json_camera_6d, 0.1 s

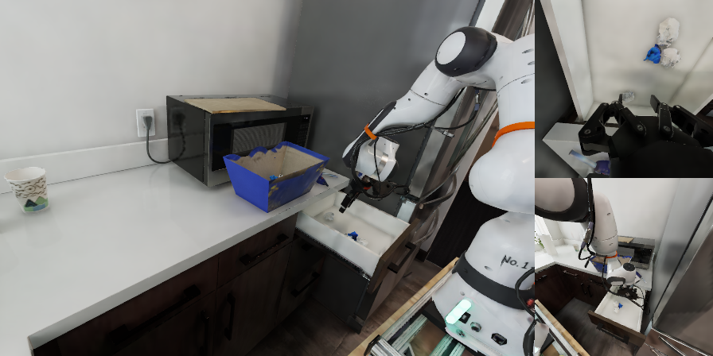R 336 129 1123, -31 77 55, -62 28 -73, 64. Camera 496, 13 -90 -43
{"arm": {"position": [0.336, 0.129, 1.123], "rotation": [0.721, 0.568, -0.398, -0.623, 0.277, -0.732], "gripper": 0.064}}

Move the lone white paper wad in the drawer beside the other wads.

{"arm": {"position": [0.322, 0.119, 1.149], "rotation": [0.704, 0.643, -0.300, -0.601, 0.315, -0.735], "gripper": 0.064}}
